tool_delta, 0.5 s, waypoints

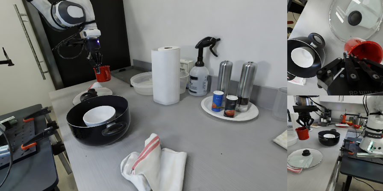R -262 194 752, 4 99 -10, 21 9 97, 4. Camera 387, -4 43 90, 100 9 0

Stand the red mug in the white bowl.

R436302484510487525496
